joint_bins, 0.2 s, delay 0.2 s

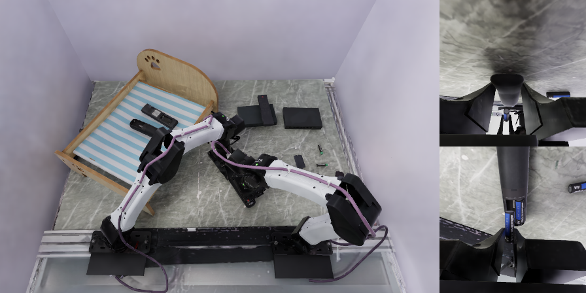R joints 50 81 48 -47 4 22, 145 -128 61, 17 9 -98, 47 -88 0, 13. L joints -46 140 114 -68 13 -77, 260 -69 16, -21 -13 -97, 52 -85 0, 41. Camera -168 -15 958, 50 -1 -86, 1 -100 2

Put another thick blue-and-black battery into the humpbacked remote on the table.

128 132 130 132 130 128 0 128 128 128 128 128 128 0
